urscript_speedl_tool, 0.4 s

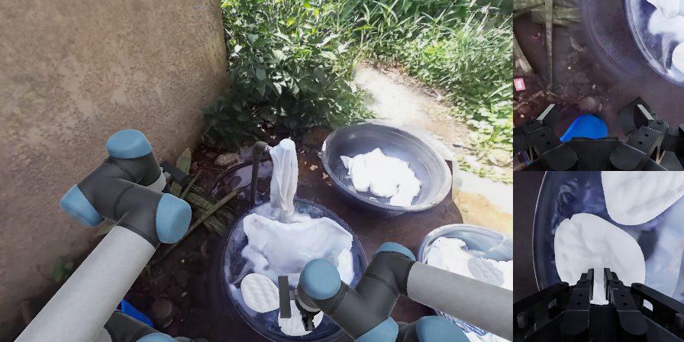R 113 800 163, 0 100 0, -1 0 100, 12. L -270 609 354, 0 100 -4, 79 -2 -61, 85. Camera 1026, -2 75 66, 100 3 0

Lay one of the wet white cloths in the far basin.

speedl(in_tool([-0.004, -0.002, -0.024, 0.01, 0.00, 0.00]), a=5) # right
rq_move(255) # right
speedl(in_tool([0.000, 0.000, 0.000, 0.00, 0.00, 0.00]), a=5) # left
rq_move(0) # left
